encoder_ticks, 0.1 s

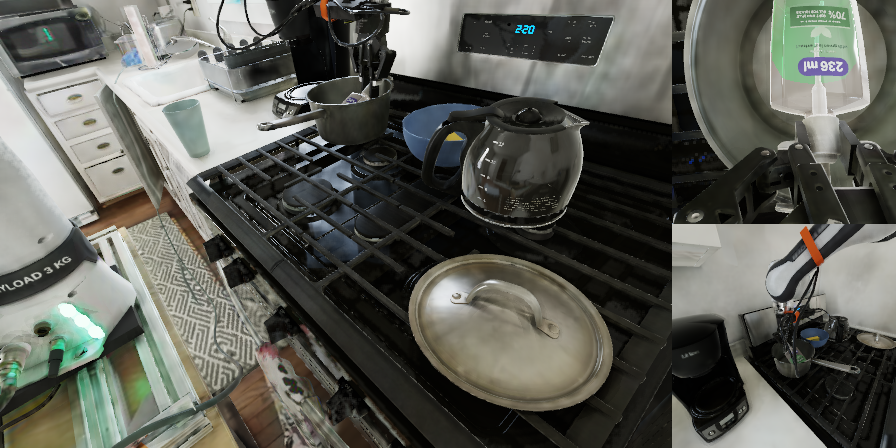R joints 3 32 3 -92 -1 118 13, 654 74 119, -11 1 -99, 11 99 0, 26. Camera 130 -511 367, 43 66 -62, 78 -62 -13
2086,2410,2083,996,2038,3395,2199,26

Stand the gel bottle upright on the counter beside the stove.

2087,2386,2085,1004,2038,3365,2195,0
